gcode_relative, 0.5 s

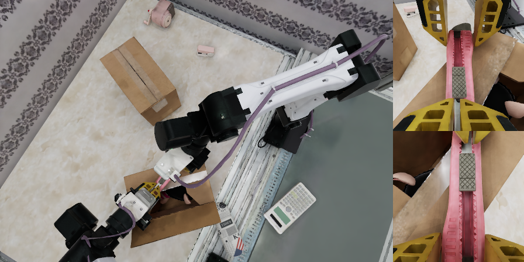R 241 -2 183, 17 49 -85, 97 -22 7, 34. L 266 90 191, -19 -85 -49, -97 23 -2, 3. Camera 171 6 767, 11 -17 -98, -89 -46 -2

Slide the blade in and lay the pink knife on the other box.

T1 G91 G1 X-1.5 Y2.1 Z5.9 A18.1 B-4.7 C1.8 S0.0
T2 G91 G1 X-2.8 Y-8.6 Z-2.1 A0.1 B0.5 C0.0 S2.0
